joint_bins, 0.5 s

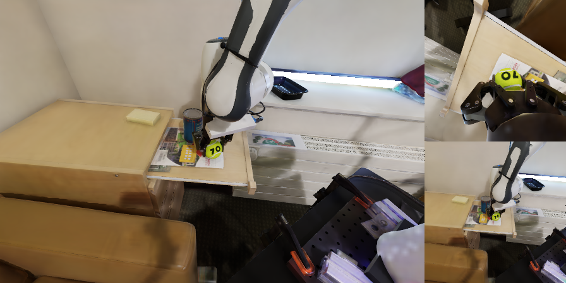R joints 3 37 5 -130 -13 166 28, 501 89 -15, -1 -1 -100, 16 99 -1, 61. Camera 140 356 407, 62 -45 -64, -54 -84 6

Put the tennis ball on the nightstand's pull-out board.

128 128 128 128 127 128 129 254
